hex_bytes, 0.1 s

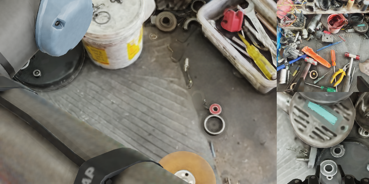R -188 734 358, 0 100 0, 55 0 83, 31. L -429 344 -32, -13 87 47, 96 -1 28, 88. Camera 771, -1 92 38, 100 1 0

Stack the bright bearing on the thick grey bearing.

6E174F7BD7FD800780FEB800800800800800800000
